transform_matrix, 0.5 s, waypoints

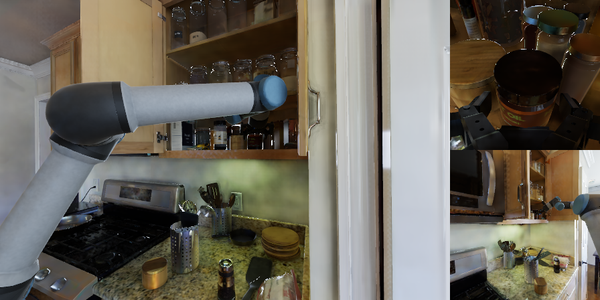R 775 -281 568, 77 33 -55, 39 -92 0, 75. Camera -29 -500 518, 91 42 0, 42 -91 -1
matrix: 0.508 0.392 0.767 0.775 0.220 -0.920 0.325 -0.281 0.833 0.003 -0.553 0.568; gripper: 0.075

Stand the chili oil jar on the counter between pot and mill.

matrix: 0.515 0.392 0.762 0.783 0.219 -0.920 0.326 -0.279 0.829 -0.001 -0.560 0.557; gripper: 0.035
